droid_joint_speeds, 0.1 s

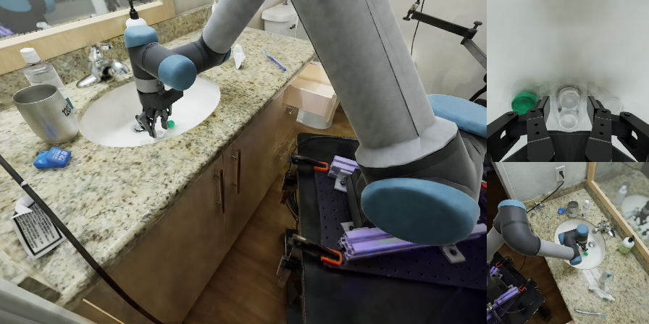R joints -212 -45 96 -145 -88 168, 639 -228 -120, 8 -1 -100, 33 94 2, 46. Camera 297 349 372, 7 -69 -72, -99 -13 4

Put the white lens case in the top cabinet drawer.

[0.01, -0.01, 0.01, 0.00, 0.00, 0.01, 0.46]
